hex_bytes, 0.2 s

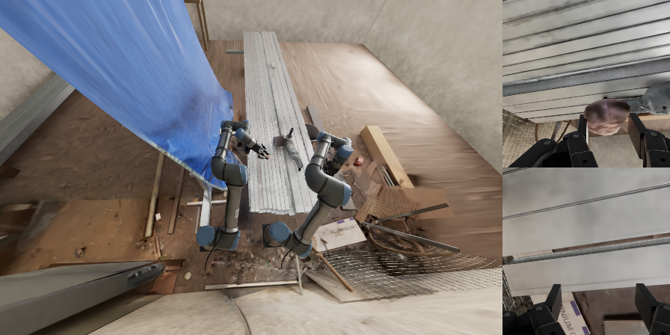R 615 1000 506, 0 99 -17, 13 17 98, 68. L 168 964 691, 73 67 -15, 20 0 98, 40. Camera 1564, 3 86 52, 100 -4 0

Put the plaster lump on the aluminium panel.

A7B8F56A58068057BA380800800800800800800FFF
